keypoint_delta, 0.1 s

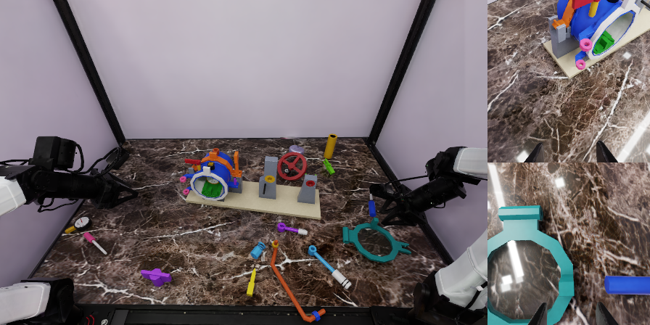R 399 576 428, -50 86 15, 29 1 96, 39. L -322 471 446, 56 66 50, 71 -7 -70, 44. Camera 634, -1 65 76, 100 2 0

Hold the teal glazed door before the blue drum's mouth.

R499501498500499492503502500 L477483499538454472552480478
